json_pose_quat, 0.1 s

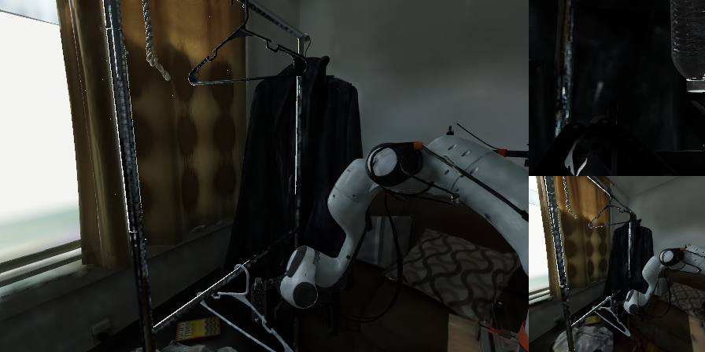R 709 -190 227, 66 -61 -44, 67 74 -1, 67. Camera 185 595 838, 59 -78 -19, -80 -60 -1
{"arm": {"position": [0.709, -0.190, 0.227], "rotation": [0.493, 0.303, 0.792, -0.194], "gripper": 0.067}}

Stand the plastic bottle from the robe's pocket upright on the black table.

{"arm": {"position": [0.693, -0.189, 0.242], "rotation": [0.501, 0.304, 0.786, -0.196], "gripper": 0.066}}
